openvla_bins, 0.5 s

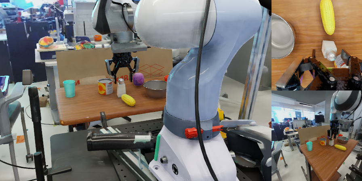R -53 -40 1119, 1 93 37, -96 12 -27, 64. Camera 440, 0 -93 -37

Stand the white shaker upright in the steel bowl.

128 139 132 127 132 130 187
